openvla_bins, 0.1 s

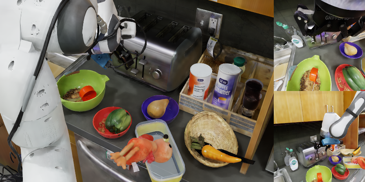R -62 -110 1290, 15 46 88, 69 59 -43, 87. Camera 978, 0 -74 -68

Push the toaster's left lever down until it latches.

128 128 128 128 128 128 254
